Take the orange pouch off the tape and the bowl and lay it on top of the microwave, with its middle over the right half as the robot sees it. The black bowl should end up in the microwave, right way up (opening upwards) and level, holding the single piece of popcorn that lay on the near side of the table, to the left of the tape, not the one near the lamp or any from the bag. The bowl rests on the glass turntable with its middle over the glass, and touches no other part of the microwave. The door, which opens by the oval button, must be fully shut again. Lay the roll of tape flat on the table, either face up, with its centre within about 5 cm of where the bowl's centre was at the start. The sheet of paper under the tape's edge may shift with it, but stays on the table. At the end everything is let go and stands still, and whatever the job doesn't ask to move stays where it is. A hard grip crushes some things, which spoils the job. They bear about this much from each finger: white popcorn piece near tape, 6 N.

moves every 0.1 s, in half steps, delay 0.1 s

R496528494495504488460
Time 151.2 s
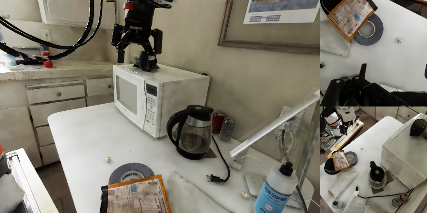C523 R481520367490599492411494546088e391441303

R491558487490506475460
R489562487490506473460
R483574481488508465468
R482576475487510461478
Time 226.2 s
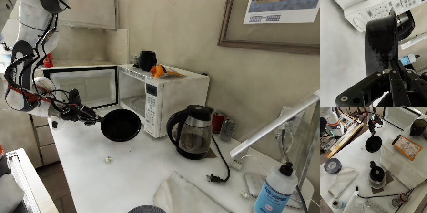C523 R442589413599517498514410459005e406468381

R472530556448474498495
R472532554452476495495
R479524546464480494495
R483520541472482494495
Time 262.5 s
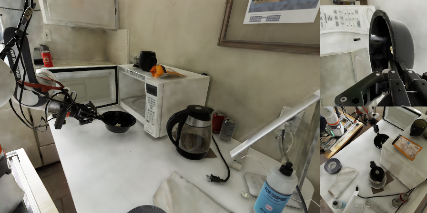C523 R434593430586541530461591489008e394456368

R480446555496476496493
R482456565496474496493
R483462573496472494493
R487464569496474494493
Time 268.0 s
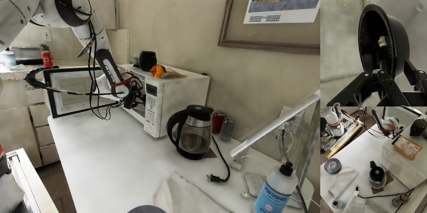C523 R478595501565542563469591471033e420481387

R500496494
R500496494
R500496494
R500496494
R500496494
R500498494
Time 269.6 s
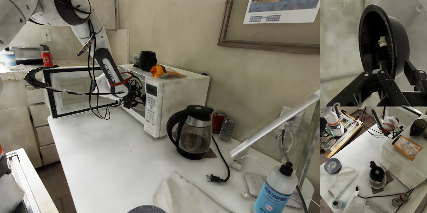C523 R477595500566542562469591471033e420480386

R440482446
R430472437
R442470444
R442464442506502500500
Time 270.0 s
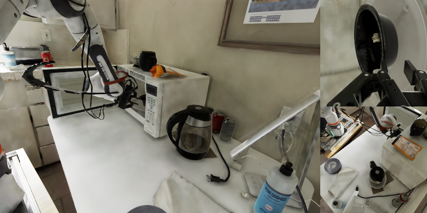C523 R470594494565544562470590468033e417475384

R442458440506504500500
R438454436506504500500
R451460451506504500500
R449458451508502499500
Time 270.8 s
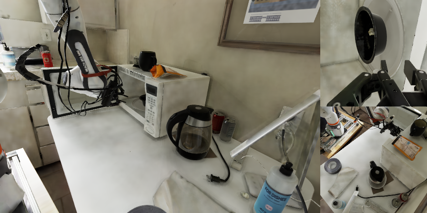C523 R453586479564545562468589468033e410460373

R443434456505510508500
R439418462503516516468
R438404470502518524468
R443396484500520532471
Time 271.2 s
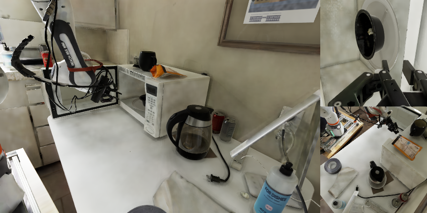C523 R444578473565549558460587471024e406454365

R451394493499522538482
R456394501499524540492
R458398503497526542500
R458402507497526542500
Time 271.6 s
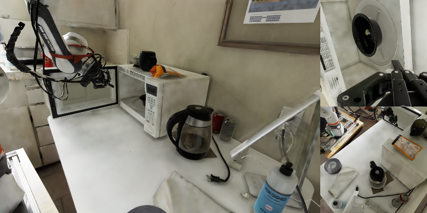C523 R436563471562562548440577477000e404447353

R459404511497526542500
R461404515499524542500
R463406517499524542500
R465408518497526540500
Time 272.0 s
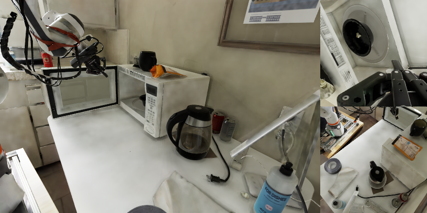C523 R428548470551577539421560486000e403443343

R465410516495528538500
R454420525492530537500
R442430534492530535500
R431450547490530531500
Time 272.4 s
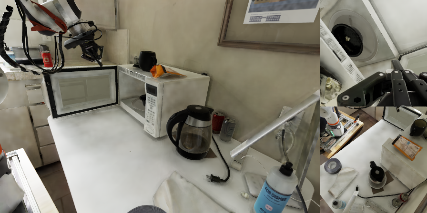C523 R423537471539586533410543496000e402441338

R424468555490528527500
R432486559489524521500
R430502567489524519500
R429512571489526517500
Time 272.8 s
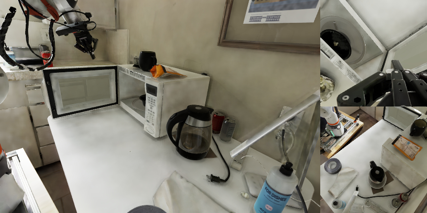C523 R410528475528593525404527507000e401442342

R423514577489528517500
R442512566491522513500
R440512566491524513500
R436512566491526513500
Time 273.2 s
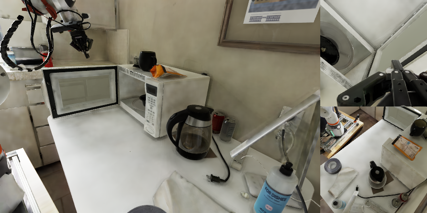C523 R400529482522595520403520514000e400446352

R427510571489528515500
R440510562491522511500
R438510566491524513500
R436512568491526513500
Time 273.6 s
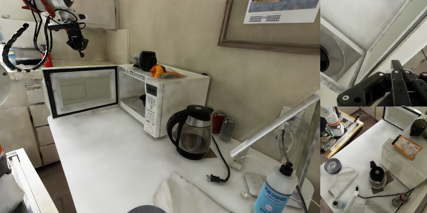C523 R390529488517597515403514521000e399451360

R427512571489528515500
R442512562491524511500
R438520564491524513500
R436528564491526513500
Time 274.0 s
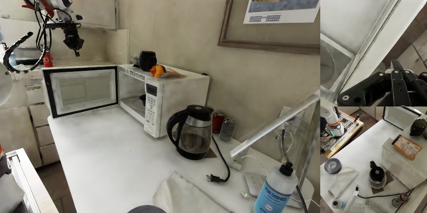C523 R380529494512599511405508529000e396457370

R444528560491524513500
R463550547493520509500
R484566533494516504500
R499574520496514502500
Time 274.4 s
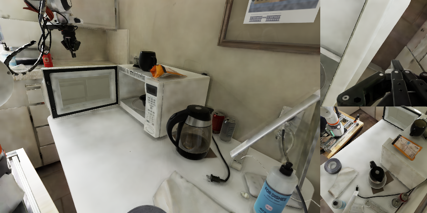C523 R372532499507599508406504535000e394464377

R503568516498512500500
R505558516500510500500
R509550511500510500500
R511544509502510500500
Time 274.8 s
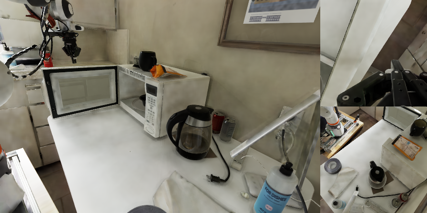C523 R371541500506600505407504536000e394467380

R513538509502510500500
R513536509502508500500
R513534507502508500500
R513534507502508500500
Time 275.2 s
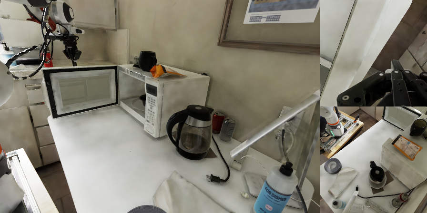C523 R371545500506600505407504537000e394467380

R513532507502508498500
R513524507500508498500
R511518507500508498500
R511514509502508498500
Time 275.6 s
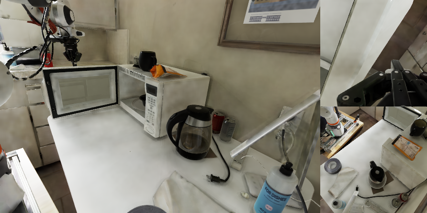C523 R371548500506600505407504537000e395467380

R511514509502508498500
R511514509502508498500
R511512509502508498500
R511510509
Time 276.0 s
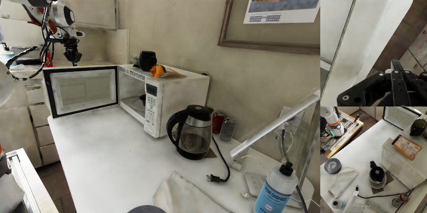C523 R371548500506600505408503538000e395467380

R507506508
R504502506
hold
hold
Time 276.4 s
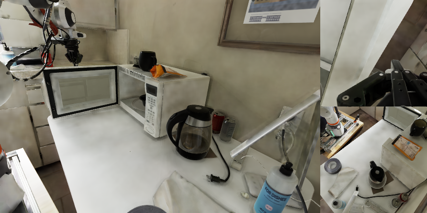C523 R373550501507600505409504541000e395468381

hold
R496498500
hold
hold
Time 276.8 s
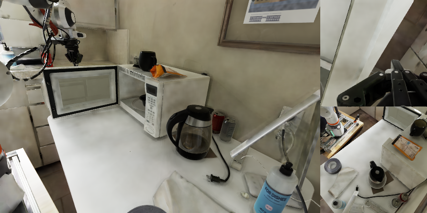C523 R373550501507600506409504541000e395468381

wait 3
R518498477
R537500451
R548500437
R556496414
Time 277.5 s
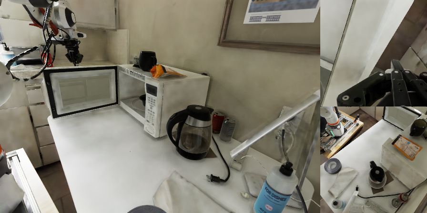C523 R373550501507600506409504541000e395468381

R559494398
R553494394
R554494384496494502500
R558496378496494502500
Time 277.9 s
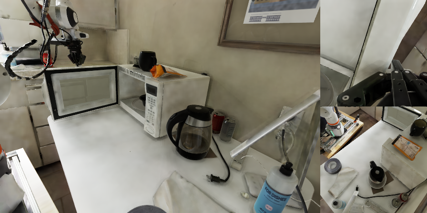C523 R382550492508599507409505542000e399459372

R550498384496496504500
R550498384498496506500
R548500382498496506500
R547500389498496506500
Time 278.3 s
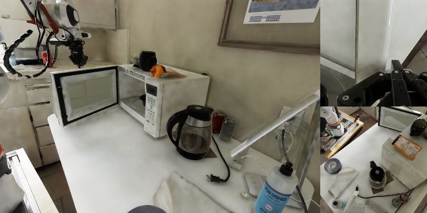C523 R390550481509599506409506541000e401452362

R551500388498498506500
R555498390500498506500
R553500398
R561500402
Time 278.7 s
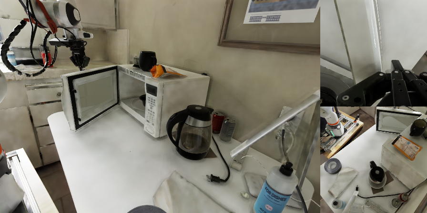C523 R397550469509599505409506541000e402446352

R568500403
R564500409
R568500413500498506500
R570500415500498506500
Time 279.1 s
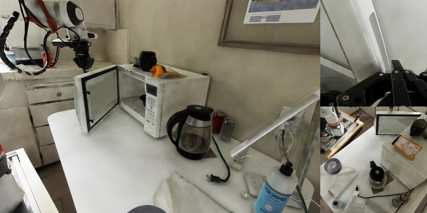C523 R407549460509599505409506541000e402443344

R567500423500498506500
R571502427500498506500
R575502429502498506500
R570502435502498506500
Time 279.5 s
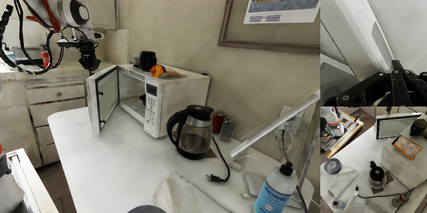C523 R418549452510599505409507541000e402441337

R576502439502498506500
R578502443503498508500
R567504449503498508500
R571504455503498508500
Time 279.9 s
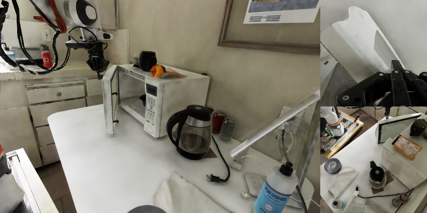C523 R430549446510599505409507541000e403440333

R573504459503496508500
R576504465503496508500
R576504471502498506500
R573504479502498506500
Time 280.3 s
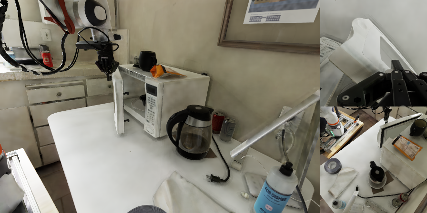C523 R443549442509599505409507541000e405440332

R569504487502498506500
R568504495503498508500
R568506501501498508500
R567508508501498508500
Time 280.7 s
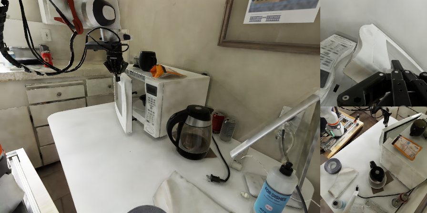C523 R453548440510599505409507541000e406440332

R563510512501498508500
R557510514501498508500
R553510516501498508500
R547510517501498508500
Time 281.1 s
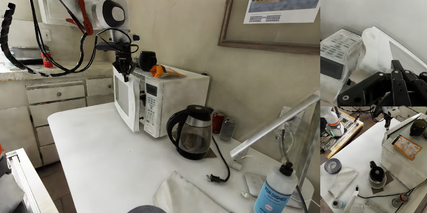C523 R462548441510599505409507541000e409441336

R545508519501498508500
R543508519499498508500
R541506519499498508500
R544506521501498508500
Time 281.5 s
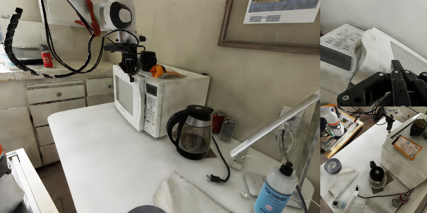C523 R469549444510599506409507541000e412443340

R548504523502498506500
R552504525
R550504523
R552504525
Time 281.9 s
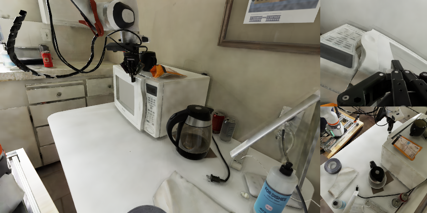C523 R470549445508600504409506541000e413444342

R552504525
R554504524
R552504525
R550504521
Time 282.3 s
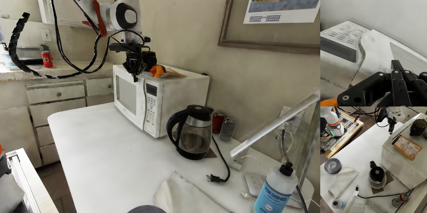C523 R473549447508600504409506541000e414444344

R541504515
R537502514
R537500514
R537500514
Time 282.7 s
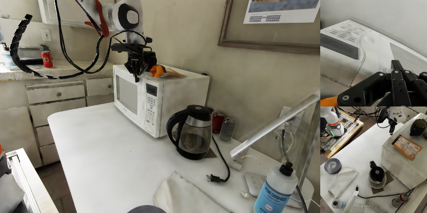C523 R474549447508600504409505541000e415445345

R537500514
R537500514
R537500514
R537500514
R537500514
R537500514
R537500514
R537500514
R514496495
R492490474
R488490471
R471480450
R453472433
R453476435
R447466421502498502540
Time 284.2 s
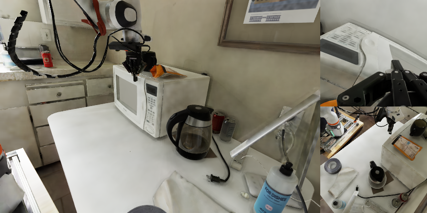C523 R472547444508600504409505540000e413443341

R444460414502500502540
R441450402502500502540
R438444390500500502540
R450458409498500504540
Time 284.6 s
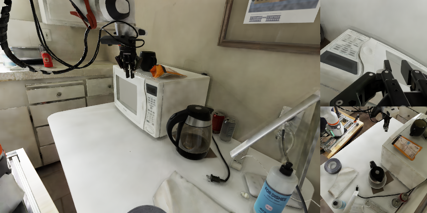C523 R467542437508600506408505540023e409441332

R463476430498500504540
R475494454498500504540
R482506465496500504536
R484510473496500504527
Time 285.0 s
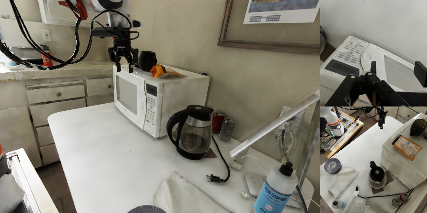C523 R463536429508599507409505540062e403439322

R486510475496500504517
R489504479498500502507
R491500485
R495496490
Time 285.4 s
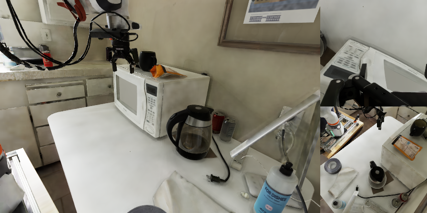C523 R462537427507600505408505540088e403439322

R498496494
hold
hold
R500502504
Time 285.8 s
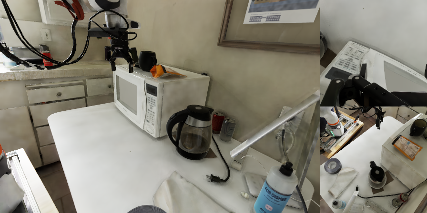C523 R461537425507600505409504540088e402439320

R500502504
R500502506
R500502504
R500502504
R502502504
R502502504
R502502504
R500502504
R500502504
R500502504
R502500504
R502500504
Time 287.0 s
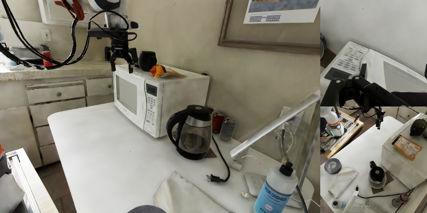C523 R461537425507600505409504540088e402439320

R502498504
R502498504
R502498504
R502498504
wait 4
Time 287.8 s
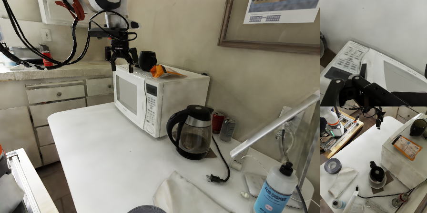C523 R461537426507600505408504540088e402439320

hold
hold
hold
hold
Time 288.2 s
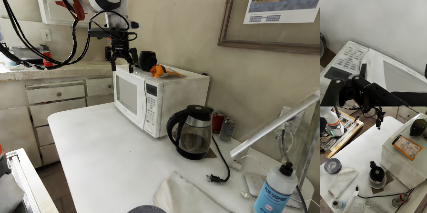C523 R461537426507600505408504540088e402439320

done
